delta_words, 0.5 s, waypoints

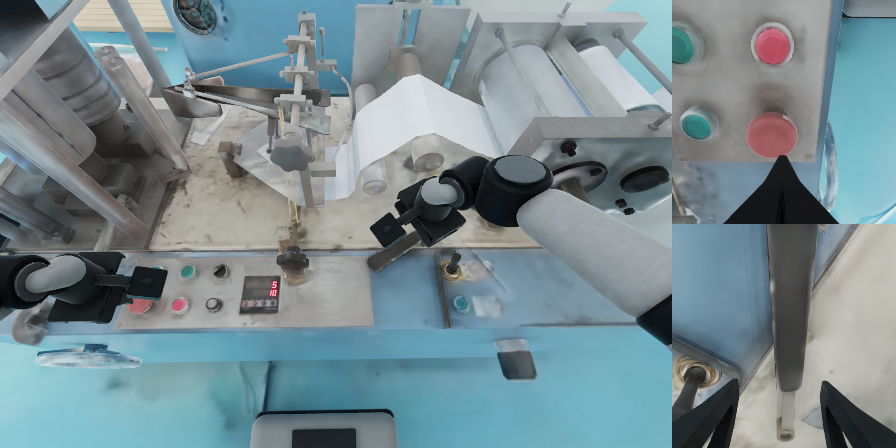R 159 483 263, 0 100 3, -51 -2 86, 51. L -356 490 131, -1 100 0, 2 0 -100, 0. Camera 561, 0 87 50, 100 0 0

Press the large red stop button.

R left 8 down 13 away 3 tipnear 1 ccw 2 close 1 L left 2 down 6 away 3 tipaway 0
